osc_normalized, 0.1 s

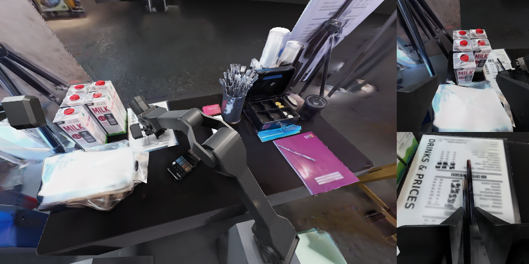R 509 29 21, 63 12 -76, 20 -98 0, 17. L 352 279 296, 79 0 -62, -1 -100 -1, 86. Camera 24 -80 535, 63 -13 -77, -20 -98 0

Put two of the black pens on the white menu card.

[0.000, 0.000, 0.000, 0.000, 0.000, -0.005, 0.26, 0.000, 0.000, 0.000, 0.000, 0.000, 0.000, -1.00]
